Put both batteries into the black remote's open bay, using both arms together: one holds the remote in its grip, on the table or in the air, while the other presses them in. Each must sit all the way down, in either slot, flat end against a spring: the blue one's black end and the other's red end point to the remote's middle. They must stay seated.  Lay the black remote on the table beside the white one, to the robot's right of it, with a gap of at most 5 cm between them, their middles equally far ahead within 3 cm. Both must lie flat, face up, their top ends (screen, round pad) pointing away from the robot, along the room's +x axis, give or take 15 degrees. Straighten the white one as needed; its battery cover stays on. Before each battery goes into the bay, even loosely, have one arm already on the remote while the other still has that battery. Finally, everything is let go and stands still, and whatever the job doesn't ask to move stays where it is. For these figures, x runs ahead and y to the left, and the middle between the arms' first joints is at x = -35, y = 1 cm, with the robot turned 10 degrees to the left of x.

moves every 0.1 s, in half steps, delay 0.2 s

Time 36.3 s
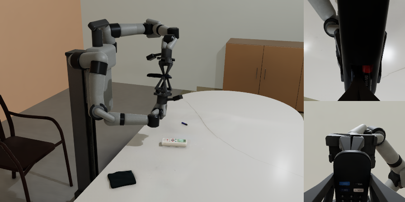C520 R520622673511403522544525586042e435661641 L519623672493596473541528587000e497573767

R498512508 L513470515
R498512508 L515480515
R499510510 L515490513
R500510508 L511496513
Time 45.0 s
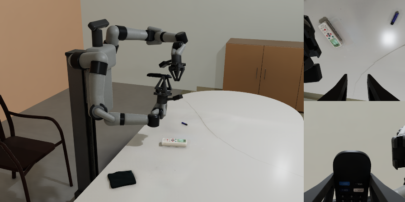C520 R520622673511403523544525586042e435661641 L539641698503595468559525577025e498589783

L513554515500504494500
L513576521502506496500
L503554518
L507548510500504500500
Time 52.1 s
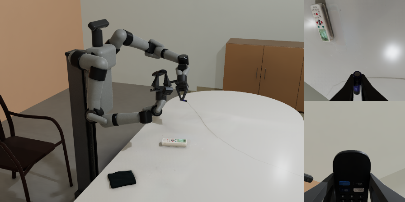C520 R515612658502408539596512525042e427669650 L544663695498584446518553583009e497605788

R491490484495522488490 L489438485493478514492
R491488480497522488490 L487438483493480512492
R491488482497522488490 L489438483495482510492
R491488484495522486490 L487438479497480512492
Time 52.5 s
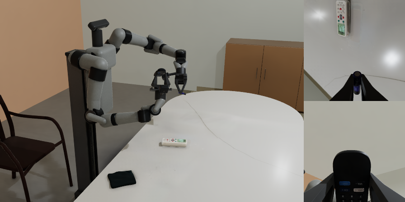C520 R513610655502409542599507511042e426670652 L542650691498580440501560580009e495599790

R491490482495522486490 L485436477497480512492
R493490482495522488490 L483434477497480512492
R491488484495522488490 L483436479497480514492
R491488484495522488490 L481436477497480514492
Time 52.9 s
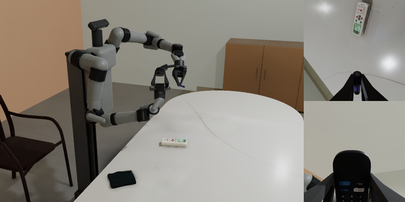C520 R512608652502411545600499495042e426671653 L540637685499578437483562577009e494593791

R493492490498514492490 L481438475497480514492
R496498494498504496490 L476438473499480514492
L476440473499480514492
L474440469499480514492
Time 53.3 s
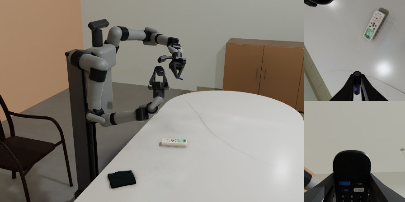C520 R512607650502412547599495486042e427671654 L536625680501575434464561570009e492587791

L472440468499480514492
L470444466499484514492
Re493496488 L468444464501482514492
Re493496488 L468442464501478518492
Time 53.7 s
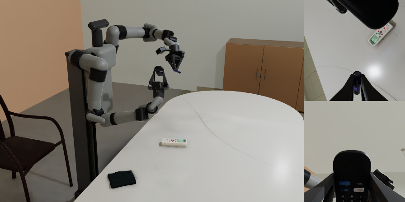C520 R511607650501412547599494486042e426671653 L532613674503575433447557562009e492581788

L466450466501486514492
L466452464501484514492
L464452462501476520492
L470458470501486512492
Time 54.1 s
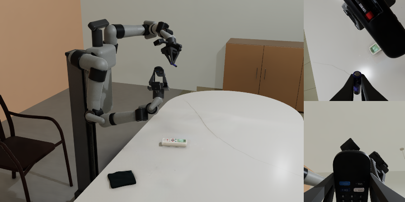C520 R511607649502412548599494485042e426671652 L527605668504576435431549553009e494577783

L470460468501484512492
L468466466503474522492
L459464456503474524492
L453466455503476524492
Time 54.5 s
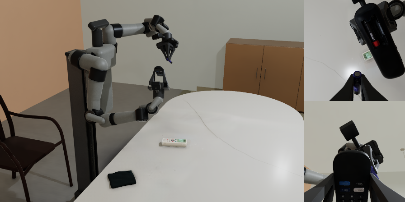C520 R511607649502412548599494485042e426671652 L522598662504578437416537541009e496573774

L458482460507474526492
L458490464507476524492
L471492476503488514492
Re493496490 L475500481503490512492e496488468
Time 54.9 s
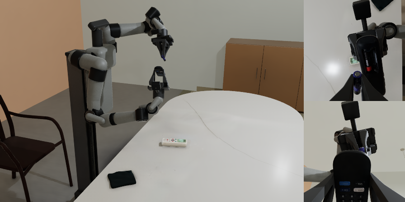C520 R511607649502412548599494485042e426670652 L514593655502581441405519524009e498570762

Re493496488 L481504485505484516492e494484468
L479504485507484514492
L479502485505492510492
L489504491e488480495
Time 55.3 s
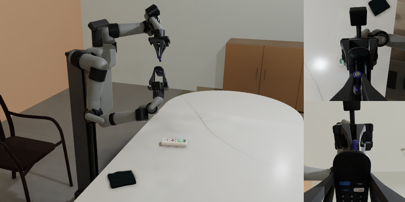C520 R511607649502412548599494486042e425670651 L510594652499583444402509515009e498568756

L500508496e482476509
L502504498
L508500500
L504506498
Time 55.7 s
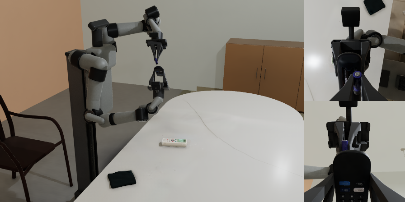C520 R511607649501412548599494486042e425670651 L508596650497584445401506514009e497566753

L504508498e490488509
L502510498e488486509
hold
L502492500
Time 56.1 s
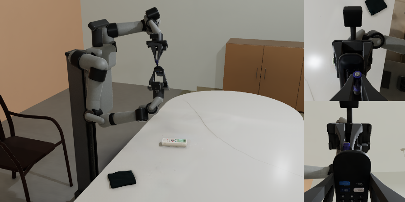C520 R511607649501412548599494486042e425670651 L508599650497584446401506514009e496566754

L502494500
L502494500
L502496500
L502496500
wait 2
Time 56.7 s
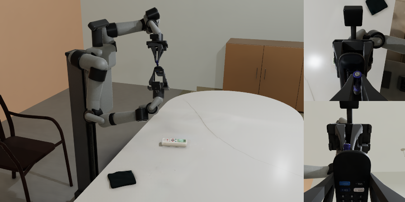C520 R511607649501412548599494486042e425670651 L509598650498584445401507514009e495565754

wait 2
L504512502
L506526502498500502492
L506534500
L502534496
L498524492
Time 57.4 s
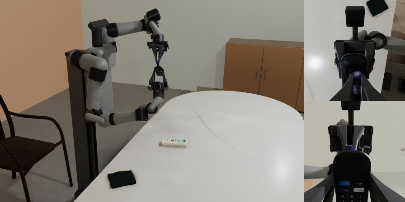C520 R511607649501412548599494486042e425670651 L510601650497583444401506513009e496566755

L494520492
L494520500
R498498502 L494518506
R498496502 L496512508
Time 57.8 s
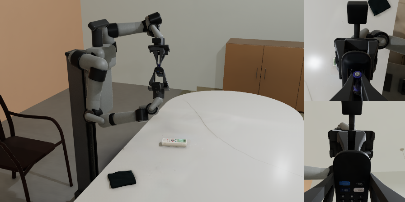C520 R512607649502412548599494485042e425670651 L510605649498583444401506513009e497568755

R498496502 L496512508
L496514508
L499516512
L499516512
